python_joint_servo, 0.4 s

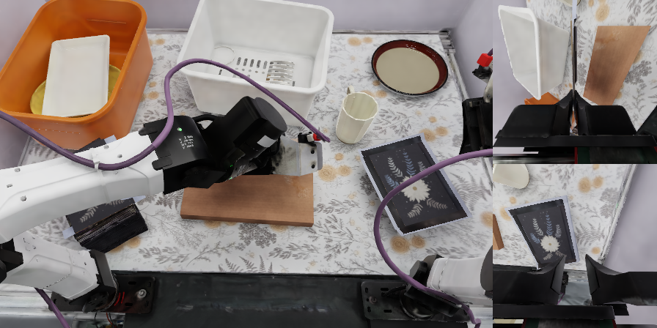R joints -26 77 69 -61 -12 -30, 251 -407 174, 41 3 -91, 12 -99 2, 39. L joints -63 82 70 -38 -19 37, 231 17 208, 57 -39 -72, -80 -9 -59, 2. Camera -118 8 775, 48 2 -88, 3 -100 -1
right.servo_j([-0.448, 1.352, 1.207, -1.065, -0.205, -0.532])
right.gripper.move(0.039)
left.servo_j([-1.102, 1.429, 1.221, -0.657, -0.326, 0.639])
left.gripper.move(0.002)

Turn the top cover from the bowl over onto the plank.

right.gripper.move(0.040)
left.servo_j([-1.086, 1.464, 1.052, -0.573, -0.330, 0.730])
left.gripper.move(0.000)
